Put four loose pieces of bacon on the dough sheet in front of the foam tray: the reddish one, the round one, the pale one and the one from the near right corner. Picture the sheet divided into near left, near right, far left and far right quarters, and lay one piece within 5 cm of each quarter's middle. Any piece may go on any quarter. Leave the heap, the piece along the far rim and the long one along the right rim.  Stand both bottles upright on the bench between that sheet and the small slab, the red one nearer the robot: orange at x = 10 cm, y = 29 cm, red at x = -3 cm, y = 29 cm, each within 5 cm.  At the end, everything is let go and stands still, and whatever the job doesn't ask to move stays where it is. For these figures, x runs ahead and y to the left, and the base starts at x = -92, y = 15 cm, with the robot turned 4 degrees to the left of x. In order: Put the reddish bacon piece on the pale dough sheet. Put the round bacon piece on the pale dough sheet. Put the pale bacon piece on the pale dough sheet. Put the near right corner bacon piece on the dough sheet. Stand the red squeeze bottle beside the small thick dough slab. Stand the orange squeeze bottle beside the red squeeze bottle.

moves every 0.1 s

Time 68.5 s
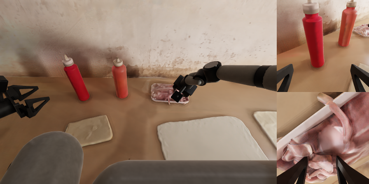C546 R554638380488595530423472557044e590544296 L405599345561521577578501438089e430596234

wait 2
R500499500500500501495
R500499500500500500495
R501499500500500500495
R502499500500500500495
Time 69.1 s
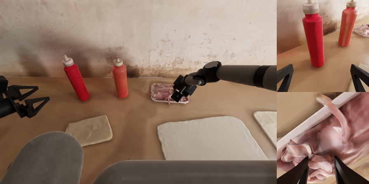C546 R554638380487594530423471557037e590544296 L405599345561521577578501438089e430596234

R502500500500500500495
R501500500500500500495
R501499500500500500495
R500499500500500500495
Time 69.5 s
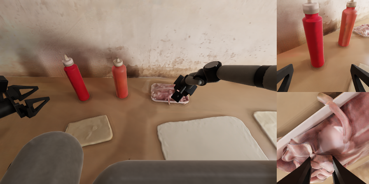C546 R554638380487594530423471557030e590544296 L405599345561521577578501438089e430596234

R500499500500500500495
R500499500500500500495
R500499500500500500495
R499499500500500500495
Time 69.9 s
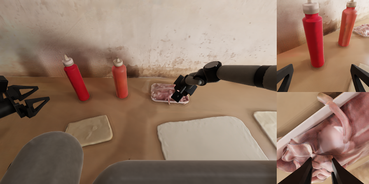C546 R554638380487594530423471557026e590544296 L405599345561521577578501438089e430596234

R499499500500500500495
R500499500500500500508
hold
hold
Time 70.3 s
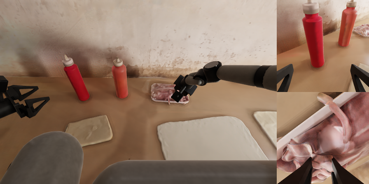C546 R554638380487594530423471557026e590544296 L405599345561521577578501438089e430596234

hold
R500481500
R500463500
R512460489500502500500
R525466478500503499500
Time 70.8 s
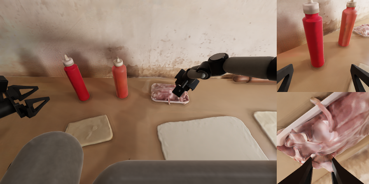C546 R553626377485594531423470556026e595537292 L405599344561521577578501438089e430596234

R534486469497510496500
R535499469496516495500
R518501481497511498500
R516501481498508499500
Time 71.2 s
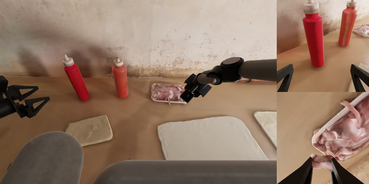C546 R563626366493596528431475568026e602530284 L405599344561521577578501438089e430596234

R522499478499509498500
R527501470498510498500
R521500480498508498500
R520499481498507498500
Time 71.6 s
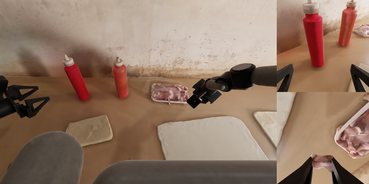C546 R571627357499597526439479576026e606527278 L405599345561521577578501438089e430596234

R521498477498509498500
R525501469498510498500
R521501479499508499500
R519500480499508499500
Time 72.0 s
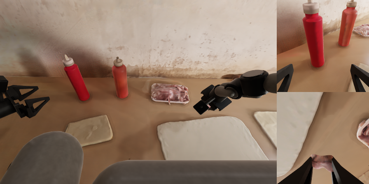C546 R579627347504597523447482583026e609523272 L405599345561521577578501438089e430596234

R521499477499509499500
R524501469497510499500
R520500479498508498500
R518499481499508498500
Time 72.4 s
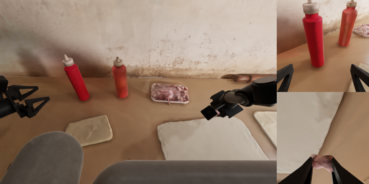C546 R586628338508598520456485588026e611520266 L405599345561521577578501438089e430596234

R519499476498509499500
R525502468497510498500
R520500480499508498500
R516503482499508499500
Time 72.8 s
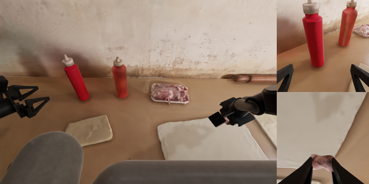C546 R593628329512598517465488593026e612518260 L405599345561521577578501438089e430596234

R516507479498510499500
R513507481498508499500
R508512489499504499500
R503516494
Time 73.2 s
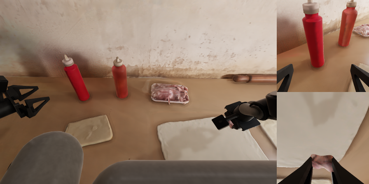C546 R597631325514598515472489595026e612518259 L405599344561521577578501438089e430596234

R502519492
R503516494
R502512495
R502510496e503507500
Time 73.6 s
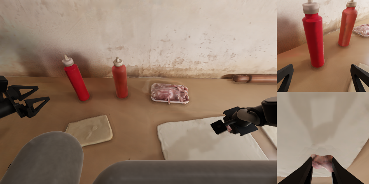C546 R598637323514598515472490596026e613521261 L405599344561521577578501438089e430596234

R503509497e503507500
R504508496
R504507495
R504507497
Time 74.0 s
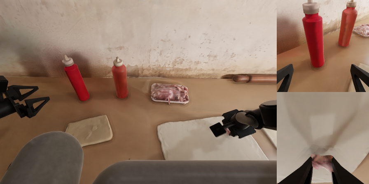C546 R597640322513598514473490596026e613524261 L405599344561521577578501438089e430596234

R504505498
R503502499
hold
hold
hold
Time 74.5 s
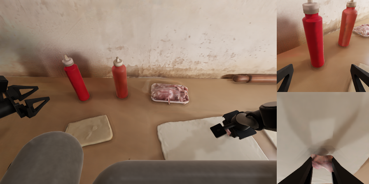C546 R598641322514598514473490596026e613524261 L405599344561521577578501438089e430596234

R501500499500500500514
R501500500501500500513
R501500500500500500508
hold
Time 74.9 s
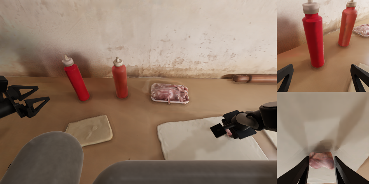C546 R599641322514598515473489596038e613524261 L405599344561521577578501438089e430596234

hold
hold
R499480499
R499459499
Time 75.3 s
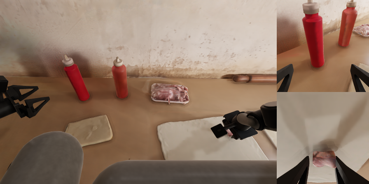C546 R598638320514598513473491596038e613523261 L405599344561521577578501438089e430596234

R492455516
R487463531502502500500
R478480534500506506500
R476493529498510510500
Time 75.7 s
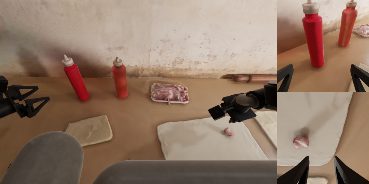C546 R593625332510599514479489597038e612519260 L405599344561521577578501438089e430596234

R480498529497510509500
R481500526497508507500
R478499528498506506500
R477498529498506506500
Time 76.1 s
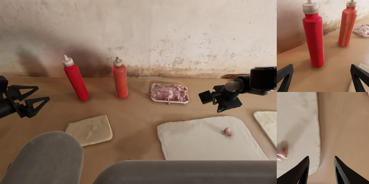C546 R585624344502599511491490599038e611523270 L405599344561521577578501438089e430596234

R477498530498507507500
R477498529498507507500
R478499529498507506500
R477499529497506506500
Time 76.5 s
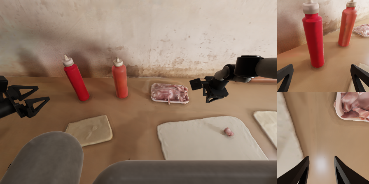C546 R578623357494599509501491600038e607529279 L405599344561521577578501438089e430596234

R476498529497506507500
R476498529498507507500
R477499529498507507500
R476499528498507507500
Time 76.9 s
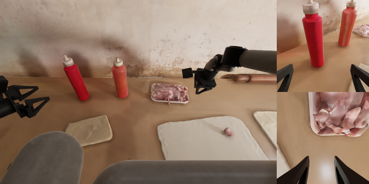C546 R571622368487599508510494599038e602534287 L405599345561521577578501438089e430596234

R476498528497509509500
R476498527497510511500
R484499516498506507500e490514511
R486506511498502503500
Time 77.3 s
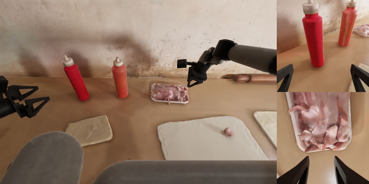C546 R563621379477597508523498597038e595540294 L405599345561521577578501438089e430596234

R488510513
R486509515499501501500
R487505512
R489503510500500502500
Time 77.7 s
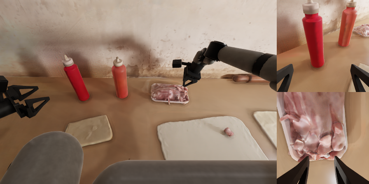C546 R559625385476597507525499597038e589545298 L405599345561521577578501438089e430596234

R494505506
R497507502
R499507500
R499506501
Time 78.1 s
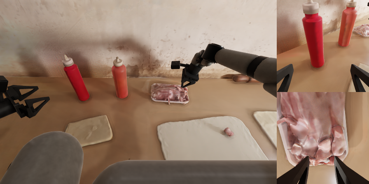C546 R558627385476597506525500597038e587547299 L405599345561521577578501438089e430596234

R499505501
R498505501
R499502502
R499499502
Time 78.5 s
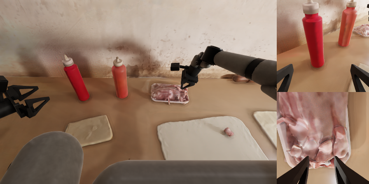C546 R558630385475597505525501597038e586548300 L405599345561521577578501438089e430596234

R500498503
R500498503
R500498502
R499498502
R499498501
R499498501
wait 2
R500506500
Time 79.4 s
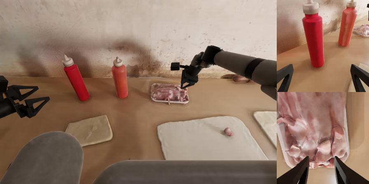C546 R558630385475597506525500597038e586548300 L405599345561521577578501438089e430596234

R501511500
R501514499
R500512499
R499508500
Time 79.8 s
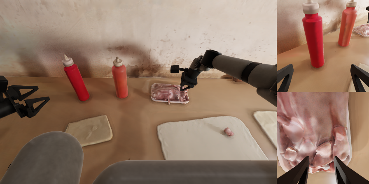C546 R559634385475597506525500597038e585551300 L405599345561521577578501438089e430596234

R499507500
R500508499
R501508499
R501507499
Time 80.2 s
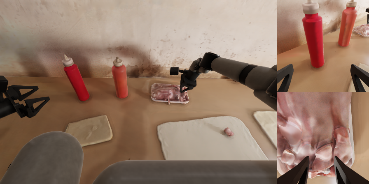C546 R559637385475597506524500597038e584552300 L405599345561521577578501438089e430596234

R500503500
hold
hold
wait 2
R501500500500501500495
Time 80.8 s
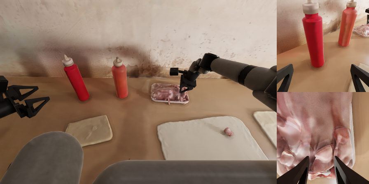C546 R559638385475597506524500597038e584553301 L405599345561521577578501438089e430596234

R500500500500501500495
R500500499500500500492
R500500499500500500492
R501500499500500500492
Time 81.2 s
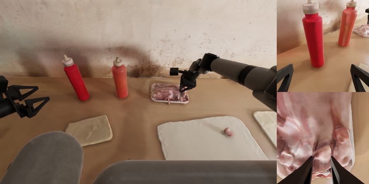C546 R559638386475597507525500597026e584553301 L405599345561521577578501438089e430596234

R501500499500500500492
R500500499500500500492
R500499500500500500492
R500499500500500500495
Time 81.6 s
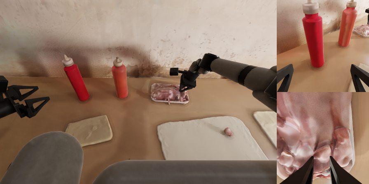C546 R559638386475597507525500597024e584553300 L405599345561521577578501438089e430596234

R500499500500500500506
R500481500
R500463500
R500460484
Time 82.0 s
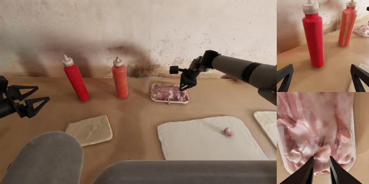C546 R557631383474596506524501597024e587549299 L405599344561521577578501438089e430596234

R499463470501502499500
R501483461500504499500
R505498462499505499500
R504503463499505499500
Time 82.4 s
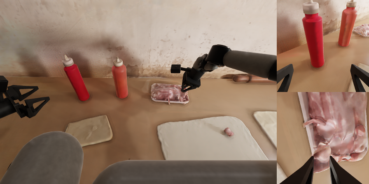C546 R555623370475596508528499596024e598542291 L405599345561521577578501438089e430596234

R503502477
R500501477
R499501471500503499500
R497502462499503500500
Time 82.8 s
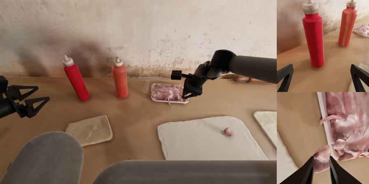C546 R553624359475596509531499595024e603540285 L405599344561521577578501438089e430596234

R500503476
R502502477499503499500
R500501470500503499500
R495502461499502500500
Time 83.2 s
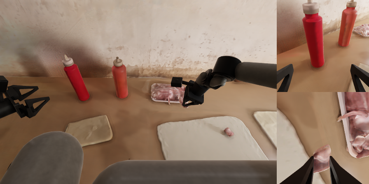C546 R551624347475596510533499594024e607539280 L405599344561521577578501438089e430596234

R500503475e509502488
R502502477499503499500e509502488
R499501471500503500500
R497501463499503500500
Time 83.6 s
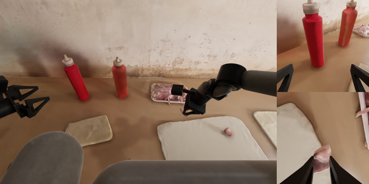C546 R549625336476596511536498593024e611539275 L405599344561521577578501438089e430596234

R500503475
R501505477499503500500
R499507472500503500500
R496509465499503500500
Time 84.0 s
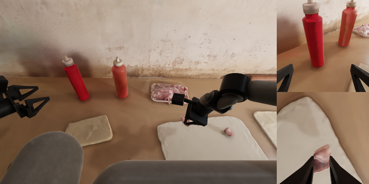C546 R548627325476596512539499592024e613539271 L405599344561521577578501438089e430596234

R498507476
R501511489
R502515495
R500517494
